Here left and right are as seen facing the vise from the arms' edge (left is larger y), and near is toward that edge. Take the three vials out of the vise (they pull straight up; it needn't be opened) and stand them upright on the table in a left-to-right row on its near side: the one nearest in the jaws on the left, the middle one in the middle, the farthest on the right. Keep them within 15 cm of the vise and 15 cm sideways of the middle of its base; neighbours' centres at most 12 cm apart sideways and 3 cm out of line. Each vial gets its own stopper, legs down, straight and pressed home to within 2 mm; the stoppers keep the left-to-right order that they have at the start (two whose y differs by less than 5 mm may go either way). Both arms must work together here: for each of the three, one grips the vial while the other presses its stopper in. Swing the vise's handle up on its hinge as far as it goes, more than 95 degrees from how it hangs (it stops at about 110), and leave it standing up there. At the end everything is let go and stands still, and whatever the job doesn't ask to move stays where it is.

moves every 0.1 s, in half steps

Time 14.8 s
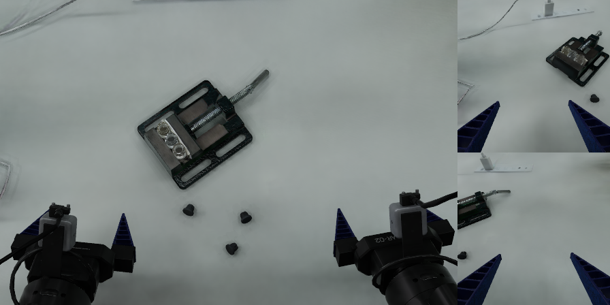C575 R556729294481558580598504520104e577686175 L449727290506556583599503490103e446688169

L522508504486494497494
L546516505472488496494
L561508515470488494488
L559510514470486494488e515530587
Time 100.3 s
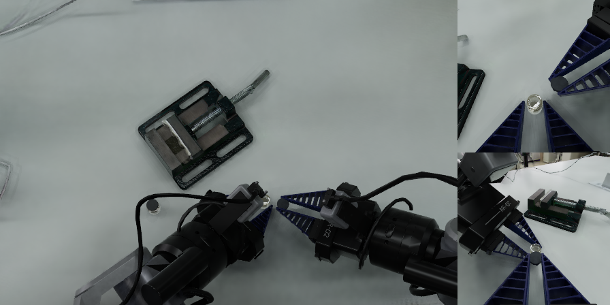C575 R521740296415538535539502592018e615665234 L517750299560556557569500427028e428689218

L502502498500500500494
L502500500500500500488
L502500500500500500488
L500500500500500500489
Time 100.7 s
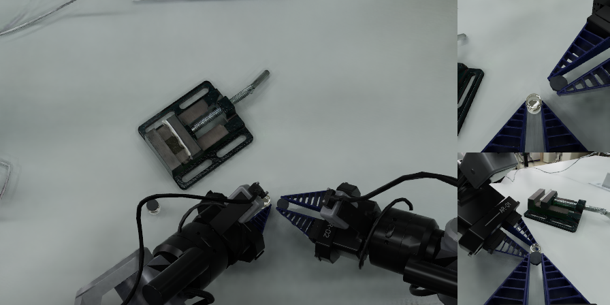C575 R521740296415538535539502592018e615665234 L517750299560556557569500427021e428689218

L500500500500500500494
L500500500500500500494
L500500500500500500494
L500500500500500500504
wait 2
R486500505
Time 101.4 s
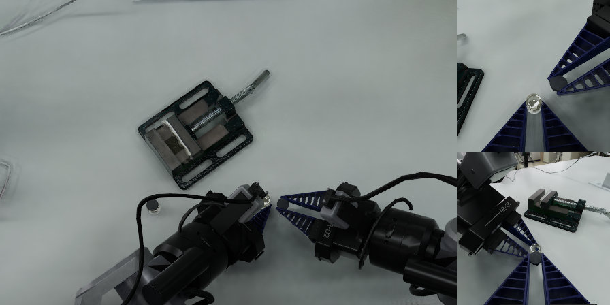C575 R521740296415538535539502592018e615665234 L517750299560556557569500427021e428689218

R475500510
R475498512
R483500511
R485500509
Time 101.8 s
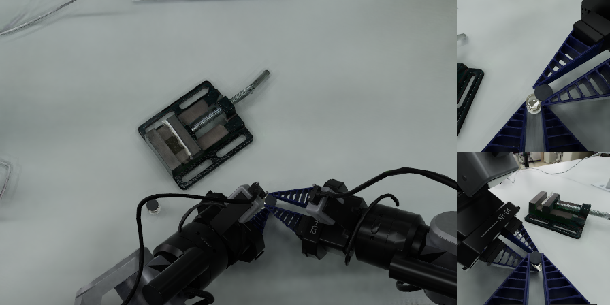C575 R516740297414538535539502592018e613666237 L517750299560556557569500427021e428689218

R487498509
R489498507
R491500507
R496504506
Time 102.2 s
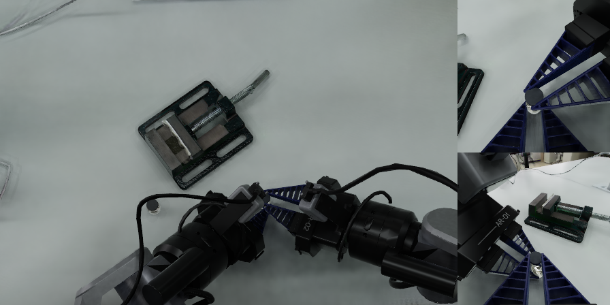C575 R514740298414538535539502592018e611667238 L517750299560556557569500427021e428689218

R500508504
R502506502
hold
hold
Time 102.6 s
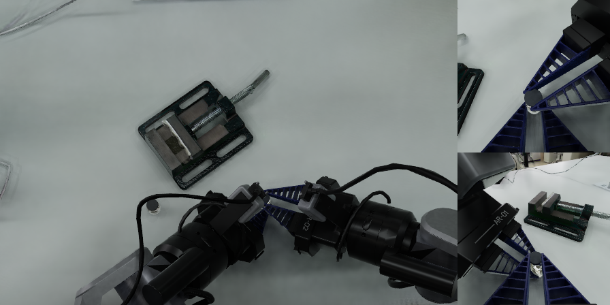C575 R514741299415538535539502592018e611667238 L517750299560556557569500427021e428689218

hold
R502500502500500500490
R504502504
R502508504500500500504
R500510502
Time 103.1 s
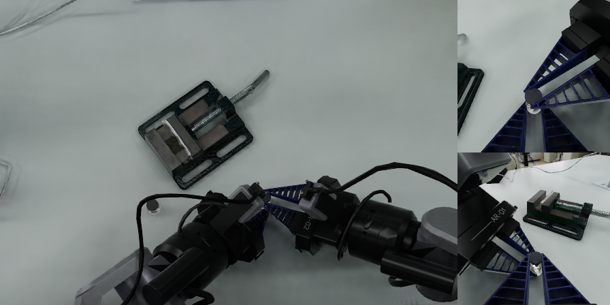C575 R514742299414538535539502592018e610668238 L517750299560556557569500427021e428689218

R500512500500500500490
R500514500
R500510500500500500514
R502504502500500500509
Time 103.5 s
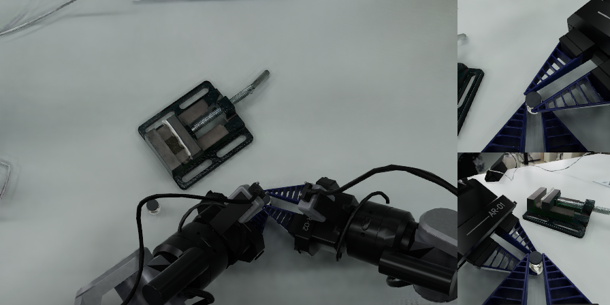C575 R514744299414538535538502592021e609669238 L517750299560556557569500427021e428689218

hold
R498498498
R504482496
R510464495
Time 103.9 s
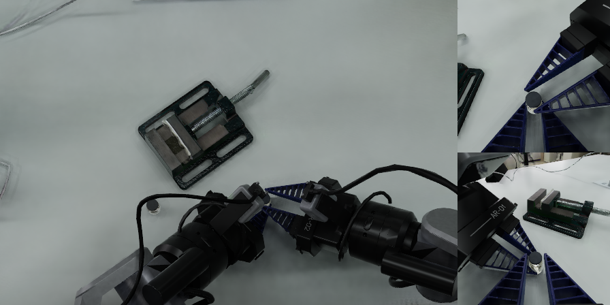C575 R515742299415538535539502592027e610668238 L517750299560556557569500427021e428689218

R508472499
R498488498
R498498498500500500474
R500500500500500500474
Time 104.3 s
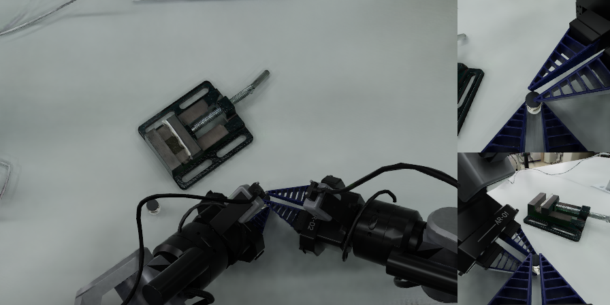C575 R516739299414538535538502592006e612666238 L517750299560556557569500427021e428689218

R502506500500500500488
R502514500
R500516500
R500514500
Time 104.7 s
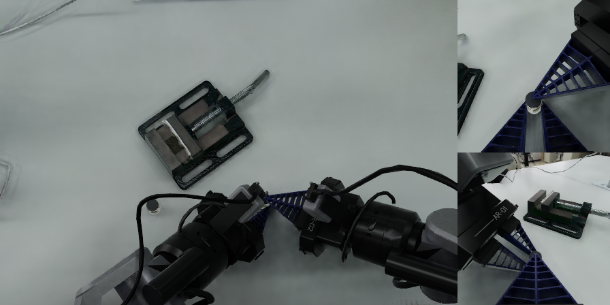C575 R516742298414538535538502592000e611667237 L517750299560556557569500427021e428689218

R500512502
R500514502
R500514500
R502514500
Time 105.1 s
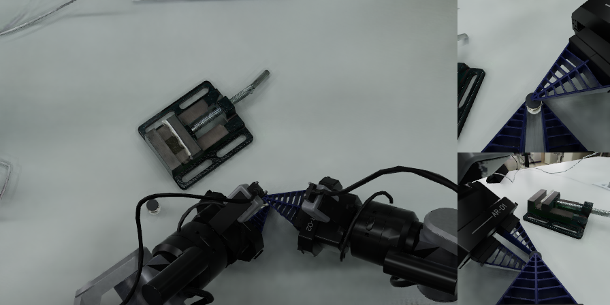C575 R515743299414537534538502593000e610669237 L517750299560556557569501428021e428689218

R504512498
R506512498 L504500498
R506512498 L504500498
R506512496 L504500498
R504512496 L502500498
R504512496
R506512496
R506512496
R504512496
R504512496
R504512496
R504512496
R506512496
R506498496498502498504
R504484496
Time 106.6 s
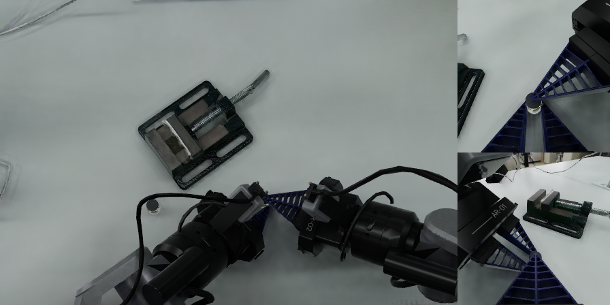C575 R516742299414538535539502592000e611668237 L518750299560556557569500427021e428689218

R506478496
R504474496 L496500504
R517480493 L496500504500500500514
R525480488 L496500502500500500512
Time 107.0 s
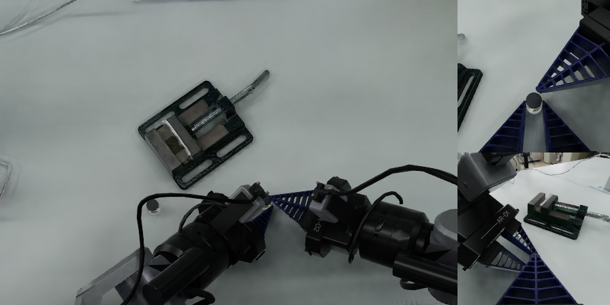C575 R518738298414538535538502592000e614665237 L518750299561556557569500427025e428689218

R516492521511500489522 L498500502500500500506
R500502558522500476522
R491500543515500485514
R491500537513498487500 L492490493
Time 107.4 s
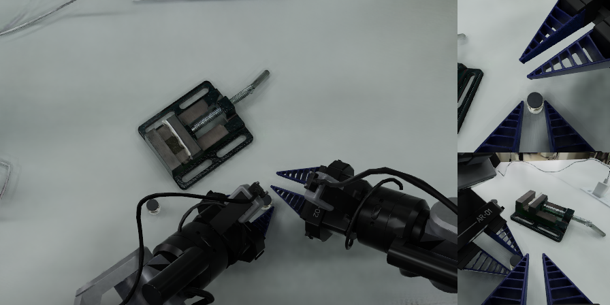C575 R520738306420544540538488592022e613662241 L517750299560556557568500427032e428688218

R496510556520500479500 L485478487
R493504560519500483500 L487480487
R494508554515500483500 L487464485
R499510566520500477500 L483448483
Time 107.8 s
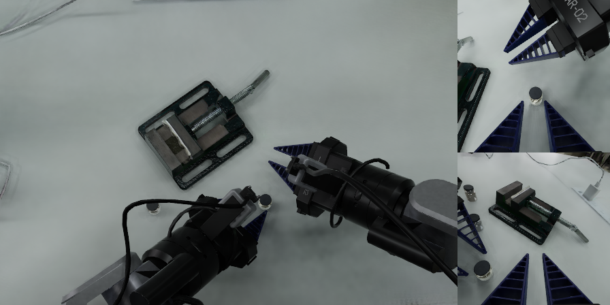C575 R519740318426549546536470589022e608661248 L514744296560556557568500427032e423687216

R496504558517500481500 L489452487
R496506558517500481500 L475470492
R495510566520500477500 L454482495
R496504558517500483500 L456488497
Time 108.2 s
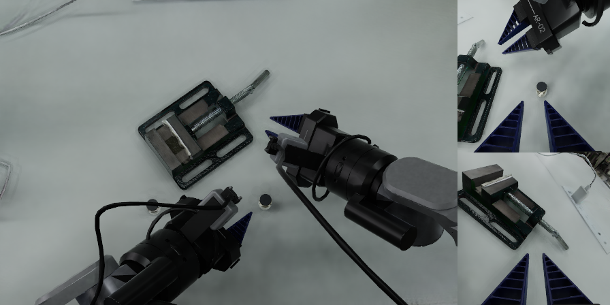C575 R518741331434553553530454583022e601661255 L507738295560556557568500427032e415682215

R497506544515500483500 L452486496
R499508540515502481500 L438484495
R493504542517500481500 L430482497
R495508536517500481500 L434482495e453456482
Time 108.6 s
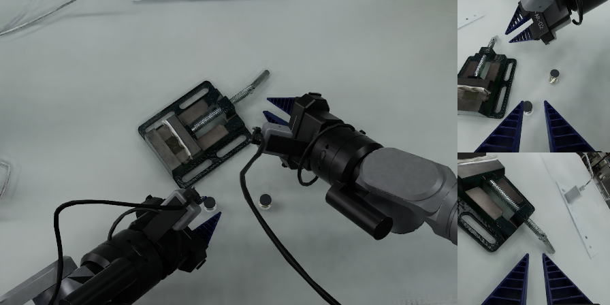C575 R517742338440554559525442578022e595661259 L496735294560556557569500427032e406675213

R498508530517500481500 L432482495e455452483
R496506524517500481500 L434482495
R499502514511500489500 L462490497
R497502510509500491500 L470492496
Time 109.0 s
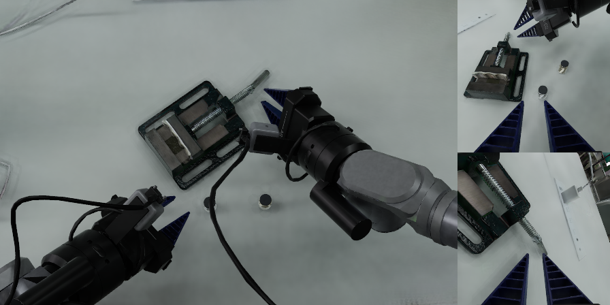C575 R516743343447554566517431570022e590662260 L483732293560556557569500427032e398665211

R501504512511500489500 L464490495
R495502508509498491500 L462492495
R500502506507500492500 L472494496
R500502506507500492500 L480494498
